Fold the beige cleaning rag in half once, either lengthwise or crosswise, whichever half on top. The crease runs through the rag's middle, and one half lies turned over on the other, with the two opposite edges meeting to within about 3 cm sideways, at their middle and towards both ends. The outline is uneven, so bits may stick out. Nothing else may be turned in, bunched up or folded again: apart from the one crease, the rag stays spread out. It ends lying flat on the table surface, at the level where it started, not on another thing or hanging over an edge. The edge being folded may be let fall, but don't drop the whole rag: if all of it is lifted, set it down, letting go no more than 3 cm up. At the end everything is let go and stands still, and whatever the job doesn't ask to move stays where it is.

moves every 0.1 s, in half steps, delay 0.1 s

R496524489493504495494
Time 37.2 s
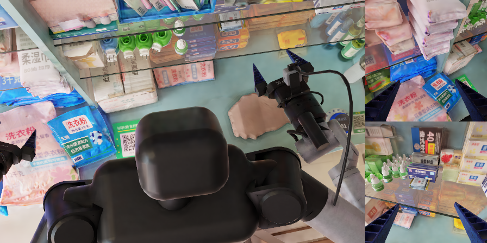C581 R565810346462528588592499540103e611761225 L389810295521556580597498477104e407759183

R491546478483506491494
R480554473479506491486
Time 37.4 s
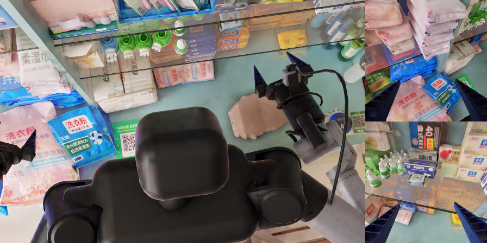C581 R565816343466536587593498537099e609763224 L389810295521556580597498477104e407759183

R479556475479506489488
R479554475481506491493
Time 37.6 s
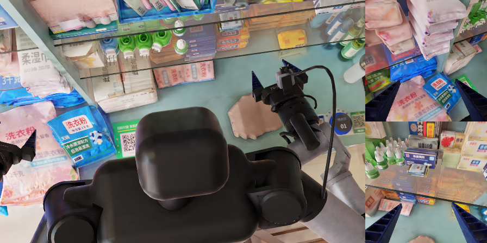C581 R564823340470544585594497535088e607766223 L389810295521556580597498477104e407759183

R479556475481508491488
R480560473479508491489
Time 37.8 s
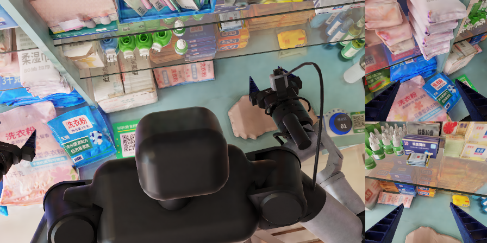C581 R563828338474550583594496533085e605769223 L389810295521556580597498477104e407759183

R477556474481506491494
R479556477481506489488
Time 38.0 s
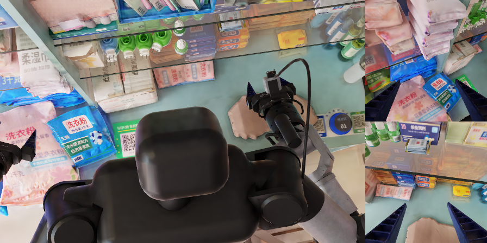C581 R561836335479559578595494530077e601775223 L389810295521556580597498477104e407759183

R479560475479506491489
R479560475479506491494
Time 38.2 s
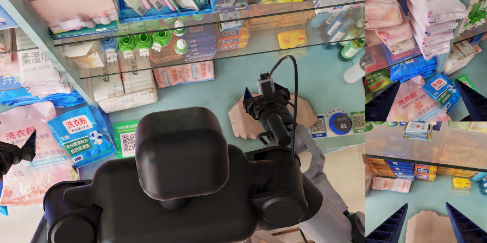C581 R559842332484565574596493528067e598780224 L389810295521556580597498477104e407759183

R490538486489504494500
R490540486489504494489
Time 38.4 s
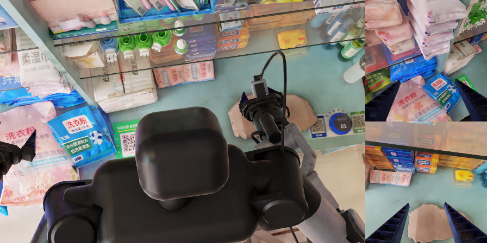C581 R558846330486569571596492527066e595783225 L389810295521556580597498477104e407759183

R491560477481508489489
R484570471479508491494
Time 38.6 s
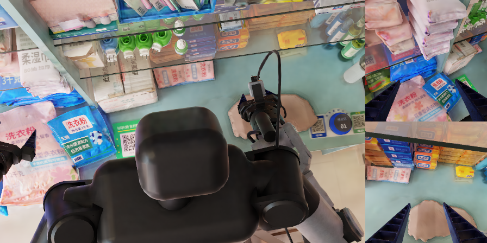C581 R558850328490573568596490525059e593785225 L389810295521556580597498477104e407759183

R488544484487504494500
R492546483487504492489
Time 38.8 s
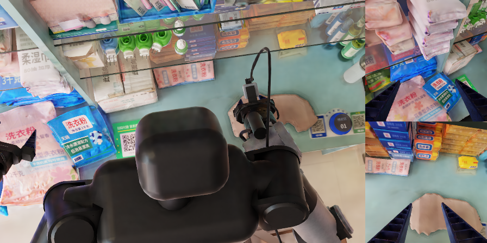C581 R556857326494578563597489523056e589790227 L389810295521556580597498477104e407759183

R491560478483506489489
R484572471477508491494
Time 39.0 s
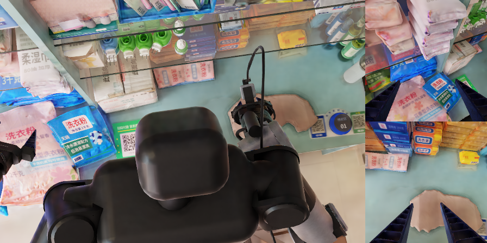C581 R555863323499581558597486521046e585793229 L389810295521556580597498477104e407759183

R490546482485504494500
R490544484487504494489
